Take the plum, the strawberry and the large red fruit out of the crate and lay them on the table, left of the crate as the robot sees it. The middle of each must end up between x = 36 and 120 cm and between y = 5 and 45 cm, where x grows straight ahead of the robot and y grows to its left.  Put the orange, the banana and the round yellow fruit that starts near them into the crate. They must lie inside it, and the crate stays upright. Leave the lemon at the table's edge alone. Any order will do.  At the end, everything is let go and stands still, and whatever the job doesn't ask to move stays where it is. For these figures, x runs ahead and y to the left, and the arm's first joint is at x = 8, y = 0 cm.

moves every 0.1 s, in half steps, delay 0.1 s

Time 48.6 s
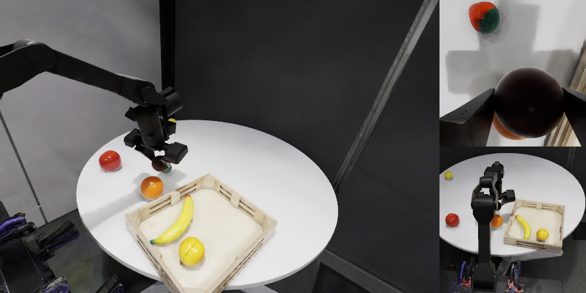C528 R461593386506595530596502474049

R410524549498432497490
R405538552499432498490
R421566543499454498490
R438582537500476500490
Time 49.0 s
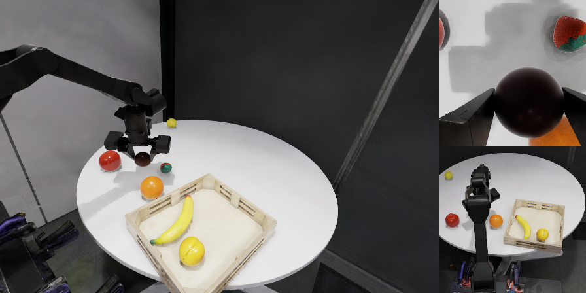C528 R442600396493595530598501519049

R469578522
R486564511
R498540504
R499530503
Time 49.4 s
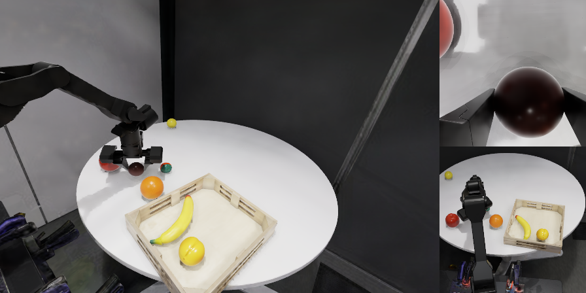C528 R438614398492595530598502520049

R500514500
hold
hold
hold
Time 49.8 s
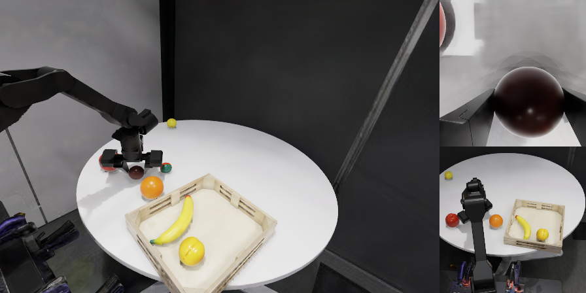C528 R438616398492595530598502520049

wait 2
R500498500500500500527
R500498500500500500527
R500500500500500500519
hold
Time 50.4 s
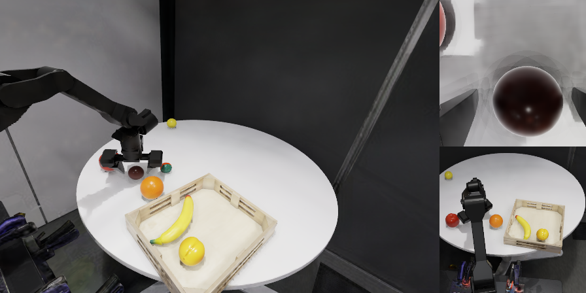C528 R438616398492595529598502520074

hold
hold
hold
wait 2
R504476491500500500514
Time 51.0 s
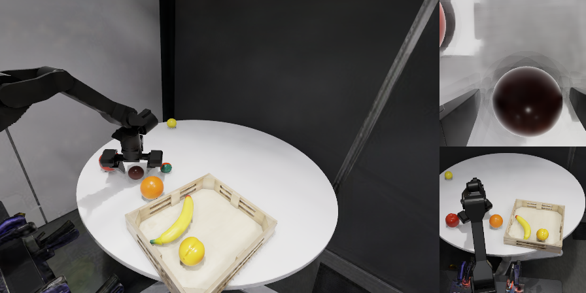C528 R438615398492595529598502520073

R508452483500500500514
R520438464499496498505
R530436450497492495500
R550444433495482489500
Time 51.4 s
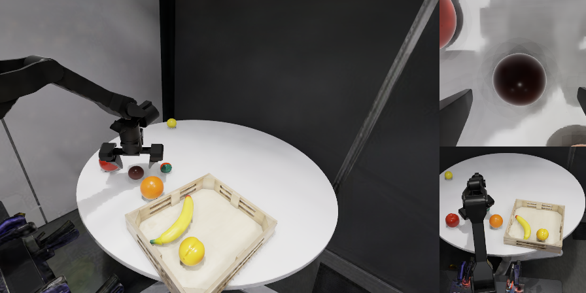C528 R441604393493595529597500522086

R564454422494474483500
R569472421492472484500
R566482428493476485500
R552492444495482489500
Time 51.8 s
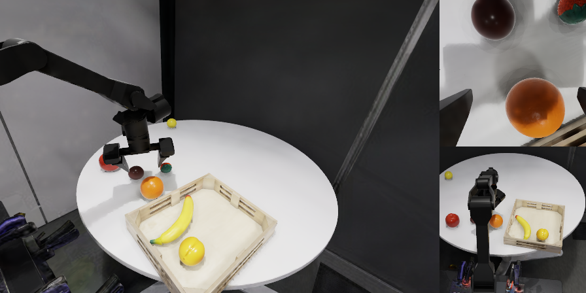C528 R454597378498597524592492540086

R542498454497488492500
R523500476498494497500
R506500491
hold
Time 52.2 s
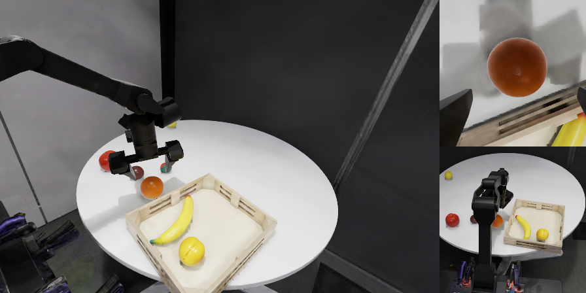C528 R459596372500597523589490545086

hold
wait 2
R500524507
R499548513
R501570516
